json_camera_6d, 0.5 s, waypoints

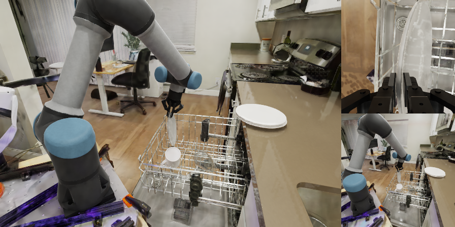R -4 5 1049, -23 86 45, 96 29 -7, 8. Camera 375, 0 -90 -44
{"arm": {"position": [-0.004, 0.005, 1.049], "rotation": [0.188, -0.419, 0.888, 0.956, 0.286, -0.067], "gripper": 0.008}}

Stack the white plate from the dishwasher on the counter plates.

{"arm": {"position": [-0.009, -0.046, 1.028], "rotation": [0.171, -0.442, 0.881, 0.977, 0.189, -0.095], "gripper": 0.000}}
